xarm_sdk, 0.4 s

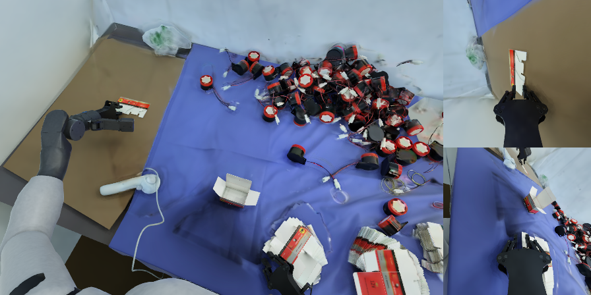R 223 -88 25, 60 70 -39, 73 -28 63, 22. L 537 584 34, 77 5 -64, -64 -4 -77, 19. Camera 115 14 807, 45 16 -88, 34 -94 0
right.set_servo_cartesian([222.7, -88.5, 25.5, 121.7, -42.1, 116.5])
right.set_gripper_position(256)
left.set_servo_cartesian([537.4, 584.5, 34.4, -129.6, -0.1, -86.2])
left.set_gripper_position(225)

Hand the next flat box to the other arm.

right.set_servo_cartesian([232.7, -89.9, 23.1, 121.6, -42.3, 116.5])
right.set_gripper_position(242)
left.set_servo_cartesian([522.7, 584.7, 33.3, -130.1, 0.0, -86.2])
left.set_gripper_position(234)
